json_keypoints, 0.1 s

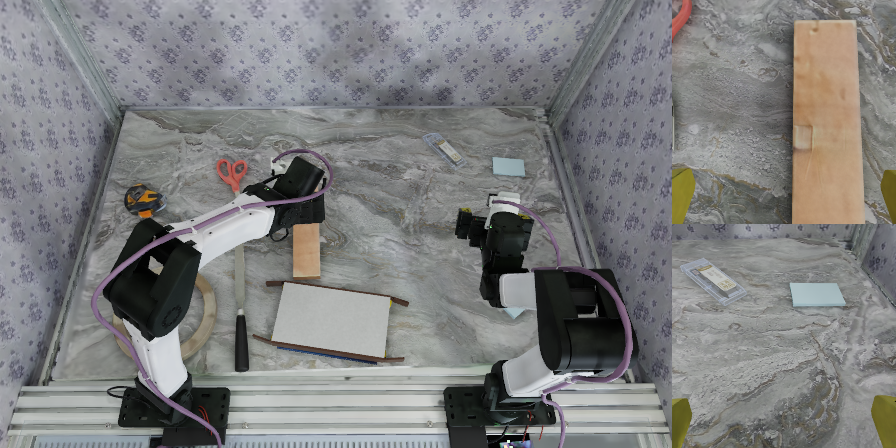R 377 -335 85, 88 -20 -43, -19 -98 8, 93. L 399 102 93, 58 5 -81, 6 -100 -2, 93. Camera -144 3 971, 49 0 -87, 0 -100 0
{"right": {"points": [271.9, -310.8, 136.8, 387.9, -280.0, 80.4, 366.4, -390.6, 88.9]}, "left": {"points": [329.3, 95.9, 190.6, 402.1, 45.4, 91.9, 395.7, 158.2, 94.2]}}

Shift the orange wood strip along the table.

{"left": {"points": [333.3, 81.1, 185.6, 400.8, 29.7, 83.7, 394.6, 142.5, 85.3]}}
